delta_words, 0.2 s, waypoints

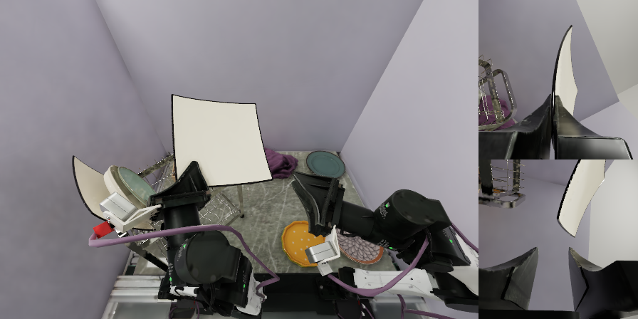R 123 343 233, -90 3 43, -12 -98 -19, 43. L -108 281 235, -30 -29 91, 51 -85 -10, 5. Camera 880, -2 74 67, 100 3 0

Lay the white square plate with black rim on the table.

R right 5 up 26 near 9 tipaway 2 ccw 3 tipleft 4 open 1 L right 11 down 4 near 3 tipaway 3 cw 5 tipright 10 close 5
